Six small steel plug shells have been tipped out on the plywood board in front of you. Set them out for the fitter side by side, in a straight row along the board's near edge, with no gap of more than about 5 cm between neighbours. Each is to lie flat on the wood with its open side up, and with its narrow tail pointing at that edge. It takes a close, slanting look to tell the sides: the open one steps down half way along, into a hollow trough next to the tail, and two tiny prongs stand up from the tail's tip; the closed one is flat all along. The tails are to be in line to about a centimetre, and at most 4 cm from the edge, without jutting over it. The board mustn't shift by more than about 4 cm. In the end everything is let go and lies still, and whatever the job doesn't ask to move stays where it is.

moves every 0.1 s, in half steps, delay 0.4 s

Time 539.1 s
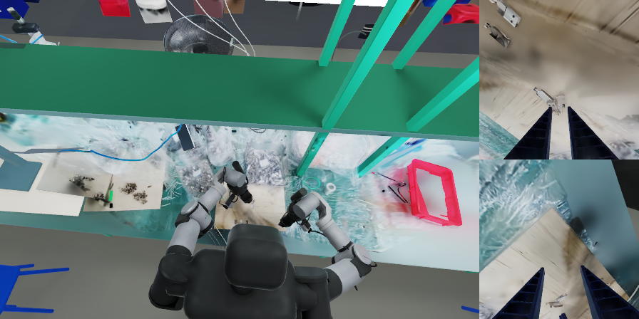C563 R560822321484598492439484422045e610750269 L518835353528595484440531573022e461751310

L502508500
L504510500
L506506499
L504506500e501490506
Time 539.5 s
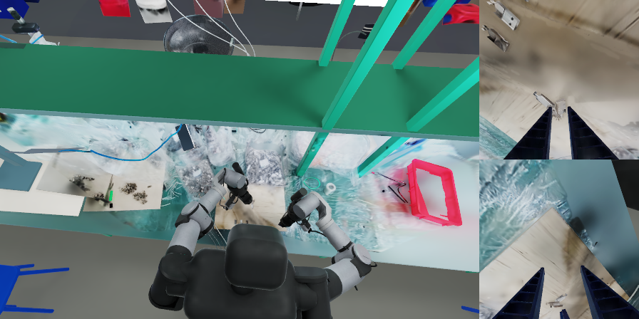C563 R560822321484598492439484422045e610750269 L518837352528594483439531573022e461752309

L502508502e501490508
L493510505
L496506502
L500500500
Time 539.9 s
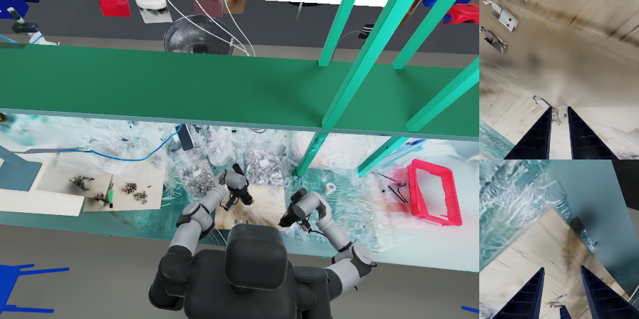C563 R560822321484598492439484422045e610750269 L519839351529594483440532573022e462752309

hold
L498498500
hold
hold
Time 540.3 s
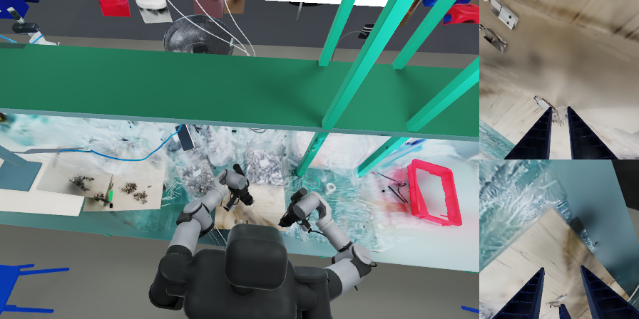C563 R560822321484598492439484422045e610750269 L519840351529594483440531573021e462751310

hold
hold
L496500500491490493493
L496500500482480488493
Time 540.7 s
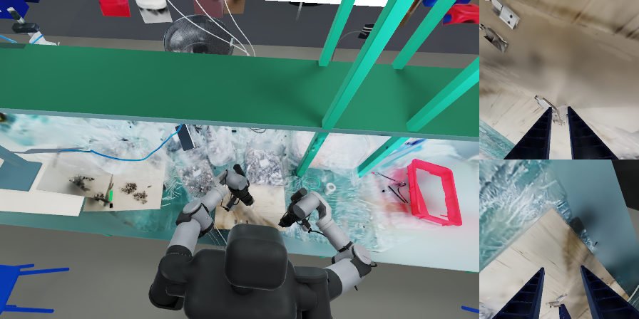C563 R560822321484598492439484422045e610750269 L519839351529594484440531574022e462751310

L496500504478476486500
L502498504480476486500
L500500502487484493500e521480506
L498502502496496498500
hold
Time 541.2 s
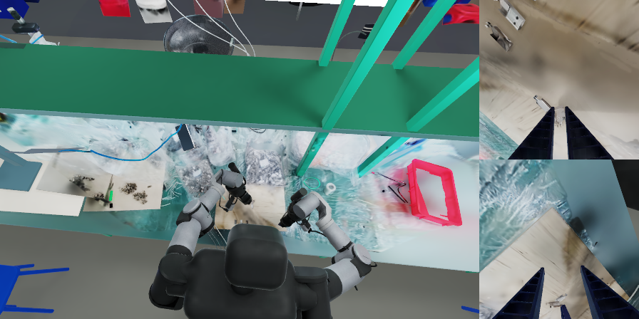C563 R560822321483598492439484422045e610750269 L518840351535591479436540566015e463749311

hold
hold
hold
hold
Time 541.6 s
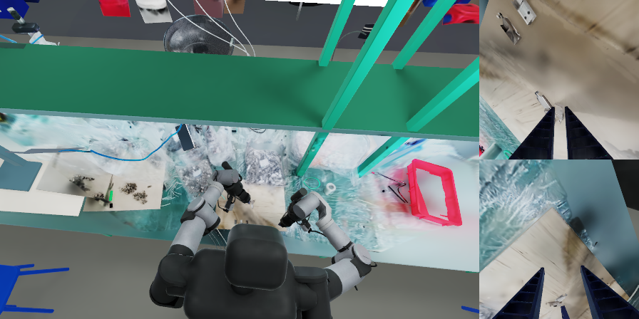C563 R560822321483598492439484422045e610750269 L518839351541588476432547557015e468745312

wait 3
L502494500509500511500
L502488500518502520500
L502488498527502523500e395568480
L492496487531504527500e407558481
L505498477530508529500e454532485
L512500480525510525500
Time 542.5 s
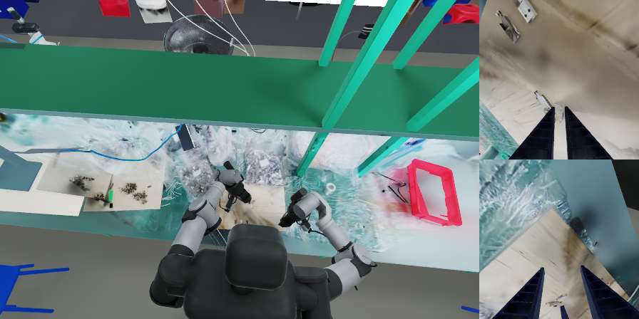C563 R560822321483598492439484422045e610750269 L519839352537590478430543558015e468746311

L502502496523504525500
L502500496521504526500
L504500496512504515500
L502500498502502504500
